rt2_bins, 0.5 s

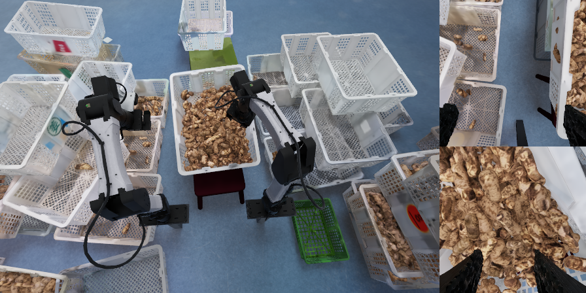R 321 -104 516, 23 15 -96, -52 -82 -25, 48. L 271 274 607, 44 0 -90, -1 -100 -1, 94. Camera -170 -18 1214, 47 -1 -88, -6 -100 -2

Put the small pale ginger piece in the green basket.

0 148 177 102 127 128 138 123 128 128 128 128 128 128 0
